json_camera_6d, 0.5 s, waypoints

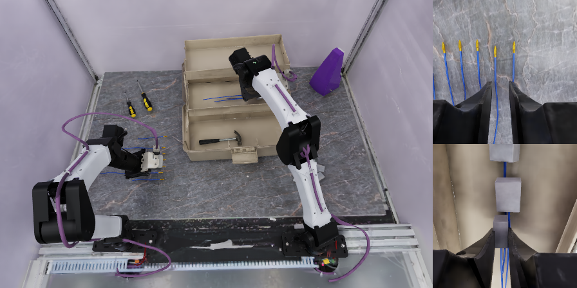R 127 -187 1018, 34 3 94, 14 99 -8, 16. L -243 96 972, 59 28 76, 3 93 -37, 18. Camera 943, -2 -50 -86
{"right": {"position": [0.127, -0.187, 1.018], "rotation": [0.929, -0.156, -0.335, 0.137, 0.987, -0.079], "gripper": 0.016}, "left": {"position": [-0.243, 0.096, 0.972], "rotation": [0.810, -0.241, -0.535, 0.031, 0.928, -0.372], "gripper": 0.018}}

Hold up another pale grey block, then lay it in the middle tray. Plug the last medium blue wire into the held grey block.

{"right": {"position": [0.127, -0.189, 1.015], "rotation": [0.928, -0.147, -0.341, 0.132, 0.989, -0.066], "gripper": 0.000}, "left": {"position": [-0.240, 0.106, 0.968], "rotation": [0.803, -0.262, -0.535, 0.033, 0.916, -0.400], "gripper": 0.017}}
